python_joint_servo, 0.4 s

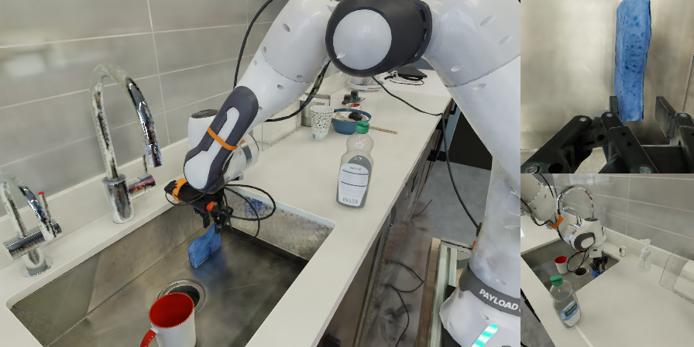R joints 12 41 -14 -107 12 150 87, 648 -20 -90, 6 -5 -100, 100 -8 6, 40. Camera 172 549 477, 43 -77 -48, -87 -49 0
arm.servo_j([0.217, 0.718, -0.243, -1.864, 0.210, 2.622, 1.522])
arm.gripper.move(0.040)

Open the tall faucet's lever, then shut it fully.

arm.servo_j([0.178, 0.439, -0.235, -1.950, 0.264, 2.485, 1.407])
